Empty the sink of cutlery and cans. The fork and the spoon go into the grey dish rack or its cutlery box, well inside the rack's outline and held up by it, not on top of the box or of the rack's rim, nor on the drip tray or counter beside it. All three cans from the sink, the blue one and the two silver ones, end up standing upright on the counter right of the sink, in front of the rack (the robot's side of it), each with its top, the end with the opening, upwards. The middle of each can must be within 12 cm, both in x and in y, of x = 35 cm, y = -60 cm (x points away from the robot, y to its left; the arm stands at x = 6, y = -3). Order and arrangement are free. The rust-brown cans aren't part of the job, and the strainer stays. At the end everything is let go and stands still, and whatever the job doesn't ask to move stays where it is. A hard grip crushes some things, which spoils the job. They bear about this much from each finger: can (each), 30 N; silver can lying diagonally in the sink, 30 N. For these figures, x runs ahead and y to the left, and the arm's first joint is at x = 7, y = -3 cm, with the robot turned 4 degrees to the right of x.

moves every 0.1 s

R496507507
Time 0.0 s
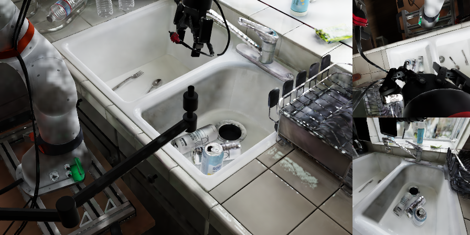C544 R506658469482594473456517588087e409579442

R492514514501499499500
R483530531502498497500
R474543546503498496500
R465554558503498494460
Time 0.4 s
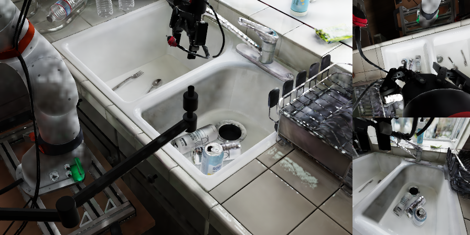C544 R503666478484595473453517587085e409579443

R460560562503498494460
R457561562504498493460
R457561561505498493460
R459560561506498494465
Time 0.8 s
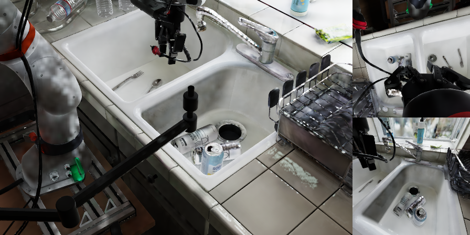C544 R491685497491596475450517585050e409579444

R460560562507498495474
R461560563508497496484
R462560565508497497493
R462560566510496499500
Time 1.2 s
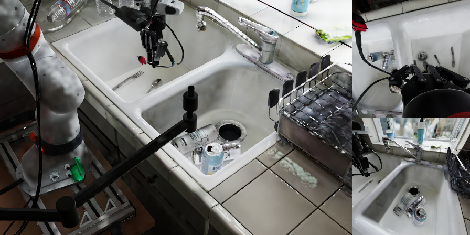C544 R479702517497598482446513583029e413579449

R462559568511495500500
R463558569512495501500
R463557570513494502500
R462556571514493504500
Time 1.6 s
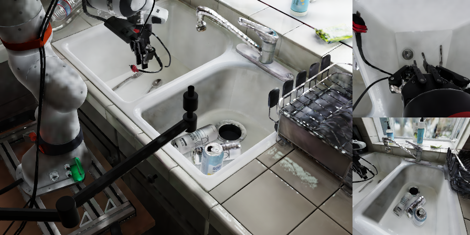C544 R468719537499600495440503580029e422580461

R462556572515493505500
R463554573516492505500
R465552575517491506500
R470546569516491506500
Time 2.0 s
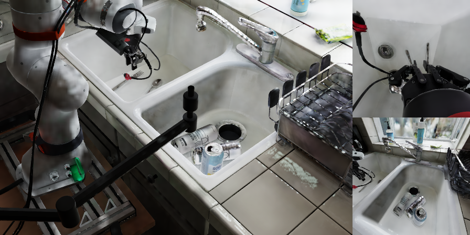C544 R456734557495599511433488573029e433585476

R475542562514492506500
R483533550511493505500
R488525540509495504500
R495514527506497502500
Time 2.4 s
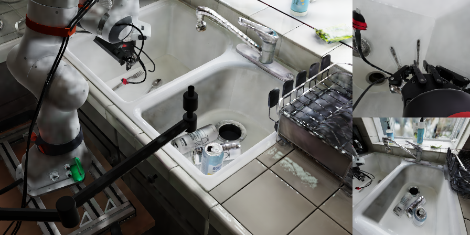C544 R449744570490597521429478567029e442593488

R500507517504499502500
R502501510
R502498507
R502497506
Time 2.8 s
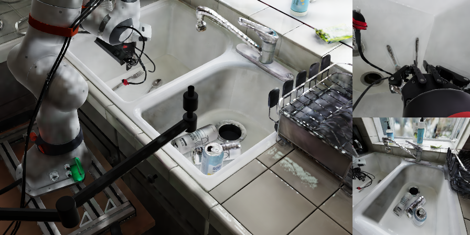C544 R449746572489597522428477566029e445595490

R502498505
R502499504
R501500502
hold
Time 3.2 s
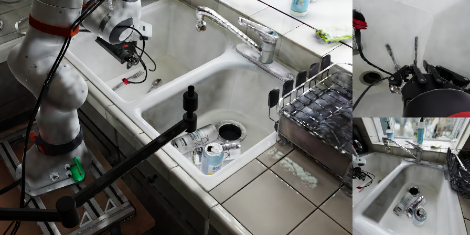C544 R450745573488597524429475565029e445595489

hold
hold
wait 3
R498507500
R496515501499499500500
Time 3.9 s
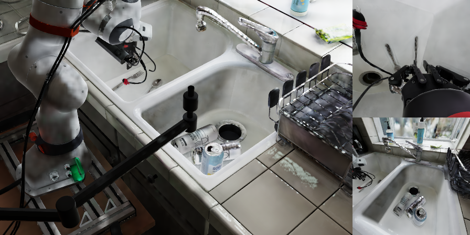C544 R450746573488596524429475565029e446596491

R493532505
R492547509
R493554512
R495557513
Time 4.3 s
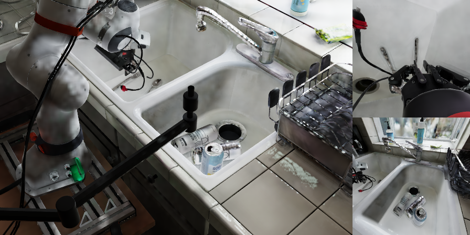C544 R447756575487596523429475566029e449602497

R498548512
R500539511
R502527509
R503518507
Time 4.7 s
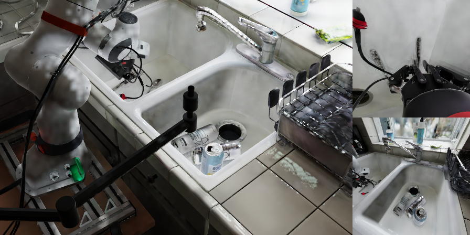C544 R445768577486596523430474566029e452612505

R503510505
R503505503
R503503501
R503502500499498498500
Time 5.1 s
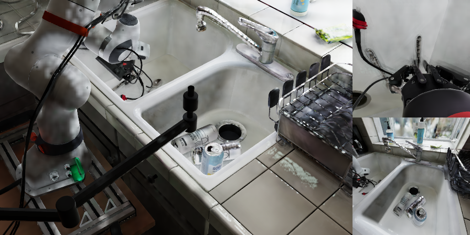C544 R445769579486596524430474566029e452614506

R503502499499498498500
R502501499
R500501499499500499470
R499500499499501500470
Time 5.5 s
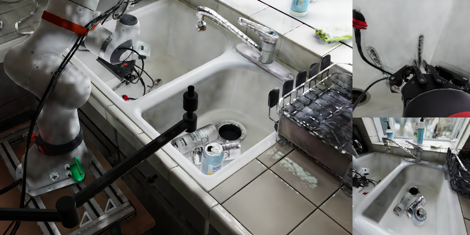C544 R446770578488597523428476564021e451614507

R499500499500501500474
R499499499500501500483
R500499499500501500492
R500499499500500500492
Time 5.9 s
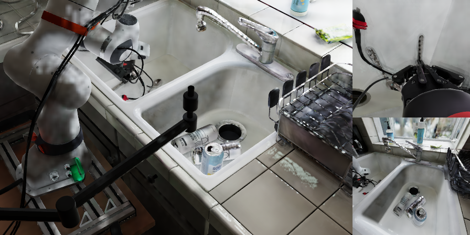C544 R446770579488597523428476565007e451613507

R500499499500500500492
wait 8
R501489498
R501479498
R508459489499501500492
R513442478
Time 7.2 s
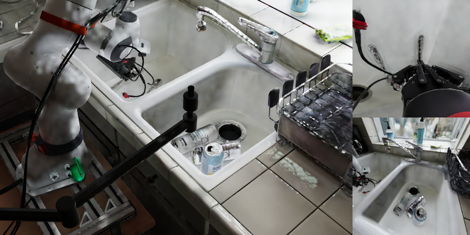C544 R448765579489597524428476565007e450610504

R524433460496501500492
R533430444495502499492
R539431432494502498492
R540434427494501497492
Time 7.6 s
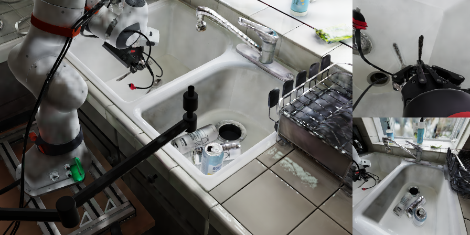C544 R459747567491597520430479569007e446595488

R538436426495501497492
R537437428495501497492
R536437430495500497492
R536436431496500497492
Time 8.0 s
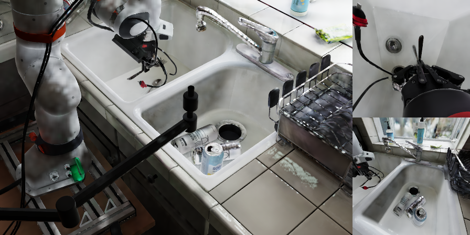C544 R473730547494599515432485572007e434583470

R536436433496500497492
R537436434497501497492
R538437435497501497492
R538438436497501497492
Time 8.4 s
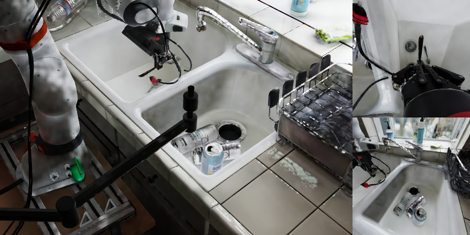C544 R486712528497599511434490575007e416579457

R541440436497500497492
R543442437497499497492
R547444440497499498492
R551445443
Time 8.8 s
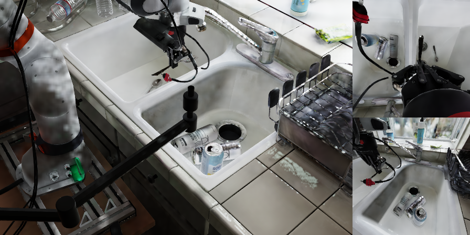C544 R499696508501600507436495577007e405580450

R557447447499499500492
R562450450
R568455453501498501492
R572459456502497502492
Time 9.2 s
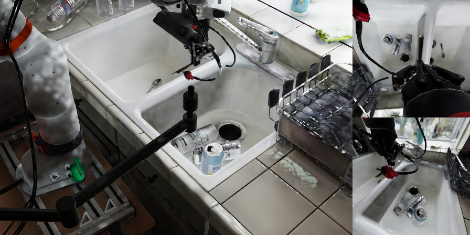C544 R516681491503600507438496578007e407580448

R578465460503497503492
R583470462503497504492
R587475465504496504492
R590478468505496505492
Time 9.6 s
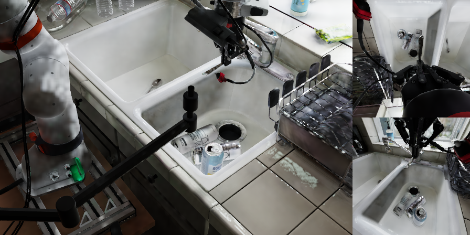C544 R538671477503599510439493579007e420579449

R592480470506495505492
R594481473508495505492
R594482477509495505492
R594483478510496505492
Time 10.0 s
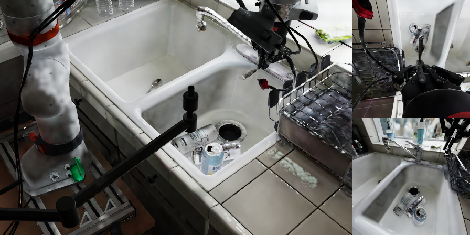C544 R561664465500599515439488578007e442583451

R592492479510495504492
R592501480510495503492
R582522483509495503492
R574540487508495503492
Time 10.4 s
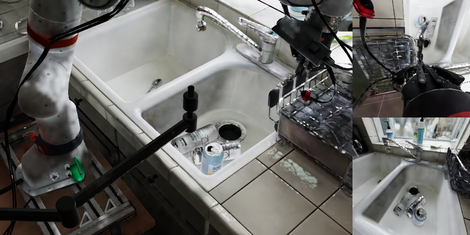C544 R583665456497598520440482578007e464593450

R556557494507495502492
R542567500507495501492
R528561505506495500492
R520550507506496498492
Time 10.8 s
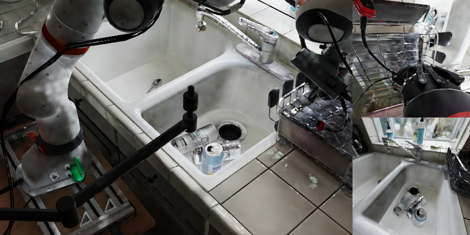C544 R592685453493597521440479577007e478604449

R515533509505496497492
R511522509505497497492
R508512510506497497492
R506507511506497497492
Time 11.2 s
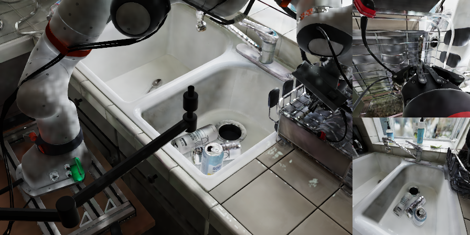C544 R594691452493597521439479576007e480607449

R506504511506497498492
R505504511506497498492
R505504511505497498492
R505504511505497498492
R505504508504498498492
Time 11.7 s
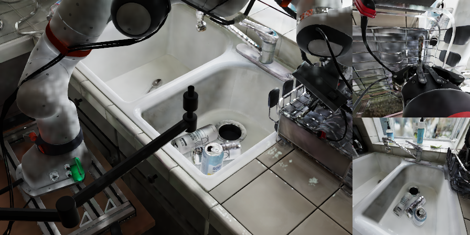C544 R595691454494597524438478575007e480607449

R504503504503499499492
R502502501
hold
hold
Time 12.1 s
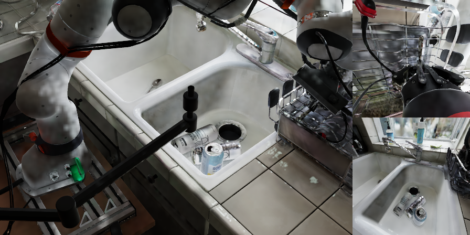C544 R595692455494596526437477574007e481608448

hold
hold
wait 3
R501499500500500500514
R501499500500500500514
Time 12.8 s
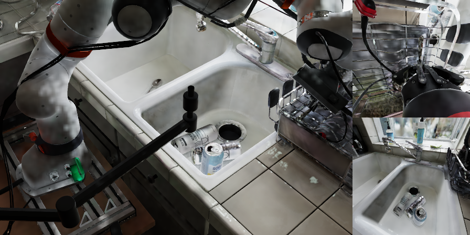C544 R595692455494596526437477574012e481608448

R501499500500500500514
R500500500500500500505
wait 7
R499490498
R499480496
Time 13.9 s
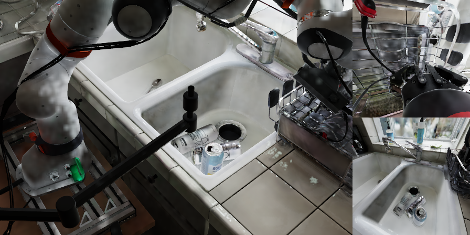C544 R596691455495596526437477574021e481608448

R497457493
R494437491
R483429496498500500500
R473430503496500499500
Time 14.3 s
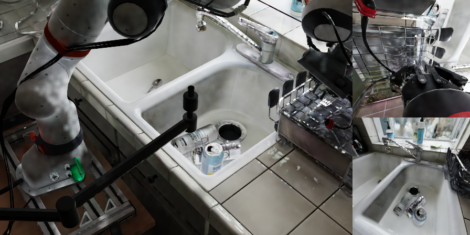C544 R595676454496596527435477573021e478605447

R454448518494500498500
R439465529492500498500
R423486540490500498500
R415498545489500496500
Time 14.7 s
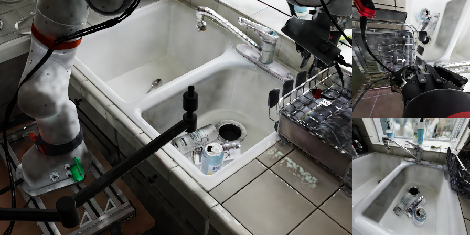C544 R584664464499598522434483573021e464593451

R408505547489499495514
R404507547489499494514
R402507545489499494511
R403507543489499493500
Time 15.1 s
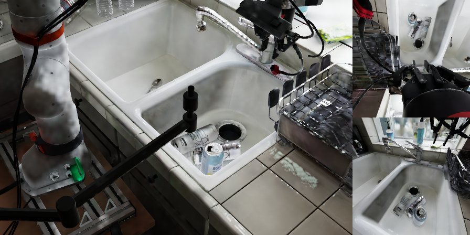C544 R561664482502599513432491573036e442583453

R405508542490499492500
R408510542490499492500
R412516542490499492500
R416520542491498492500
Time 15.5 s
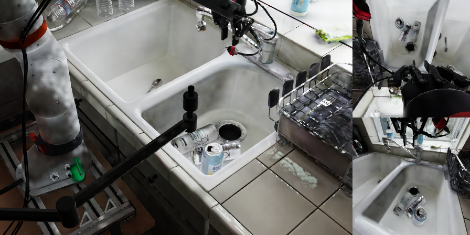C544 R535667499506600506429500571036e422579452

R422528542492498492500
R427534541493497493500
R433542540494497494500
R438547540495496495500
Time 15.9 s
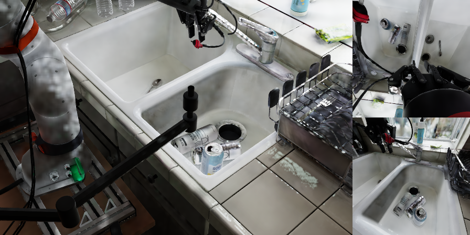C544 R513677516509600501427506568036e411579451

R445554540496495496500
R450558540497495497500
R457564540498495498500
R461569541499494499500
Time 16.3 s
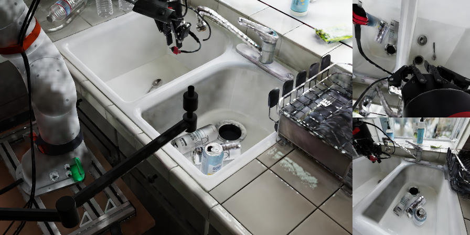C544 R497694530511599500423508563036e413579455

R465573542499494500500
R466575543499493501500
R466575545500493501500
R465575547501493502500
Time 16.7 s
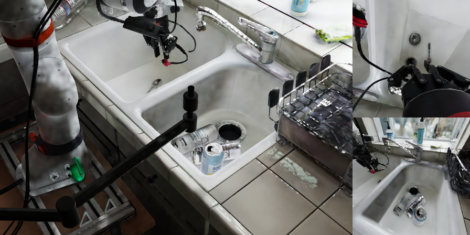C544 R486715543510600500418508557036e426581464

R465574547501493502500
R466572549501494503500
R471564546501495503500
R476557543501495503500
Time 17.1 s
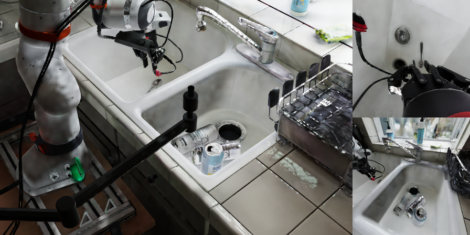C544 R474735555507600502415505552036e443588476

R484545533501496501500
R490535526
R496521517
R501510510
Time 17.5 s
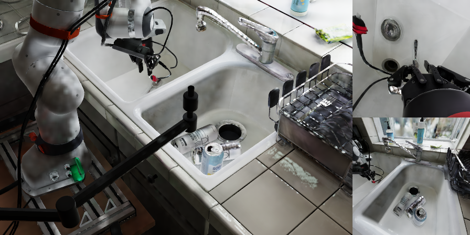C544 R470745562504600503413502550036e450594485

R504503506
R505500503
R504500502
R502500501
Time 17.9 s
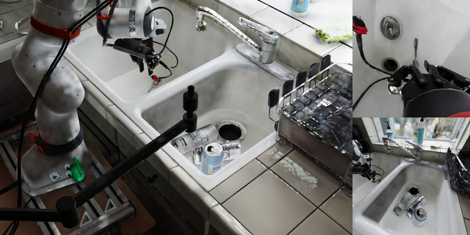C544 R470746563505600503413503550036e451595486

hold
hold
hold
hold
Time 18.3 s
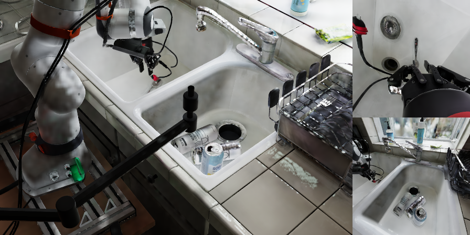C544 R470746563506600503413504549036e451595486

hold
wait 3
R500508500501499501500
R501516500
R501534500502499501500
